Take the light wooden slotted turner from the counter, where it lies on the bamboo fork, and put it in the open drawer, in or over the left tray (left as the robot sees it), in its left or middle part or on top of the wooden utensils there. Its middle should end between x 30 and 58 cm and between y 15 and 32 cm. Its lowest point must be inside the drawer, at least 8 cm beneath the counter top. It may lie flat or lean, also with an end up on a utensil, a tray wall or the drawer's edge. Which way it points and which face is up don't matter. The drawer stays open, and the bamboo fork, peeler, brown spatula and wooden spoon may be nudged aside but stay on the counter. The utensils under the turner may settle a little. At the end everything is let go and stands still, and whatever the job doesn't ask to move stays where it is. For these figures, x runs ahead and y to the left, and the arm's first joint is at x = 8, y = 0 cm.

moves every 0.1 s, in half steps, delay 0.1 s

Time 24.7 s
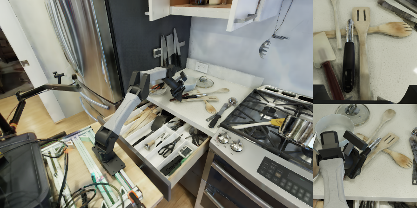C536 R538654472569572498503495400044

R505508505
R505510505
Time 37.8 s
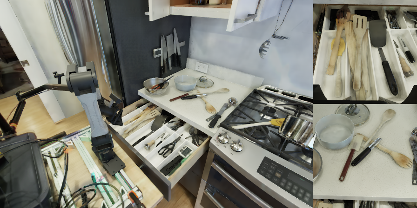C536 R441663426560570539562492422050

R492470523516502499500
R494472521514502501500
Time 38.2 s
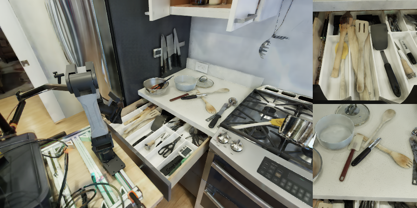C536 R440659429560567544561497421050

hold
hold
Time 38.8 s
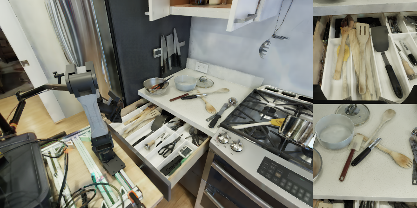C536 R440659429560566544560498420050

hold
hold
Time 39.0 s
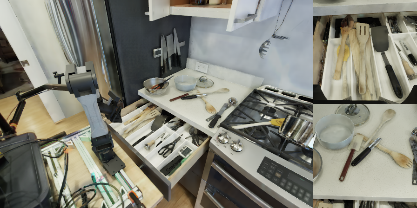C536 R440659429560566544560498420050

hold
hold
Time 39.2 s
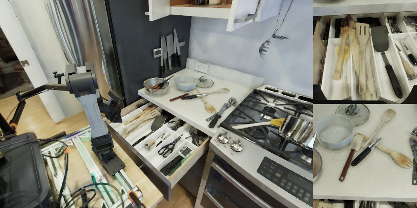C536 R440659429560566544560498420050

hold
hold
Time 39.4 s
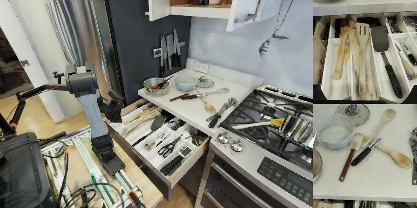C536 R440659429560566544560498420050

hold
hold
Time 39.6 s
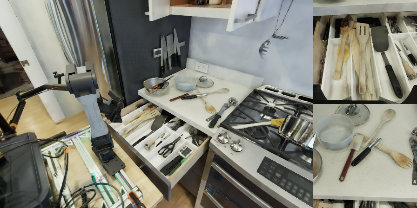C536 R440659429560566544560498420050

done
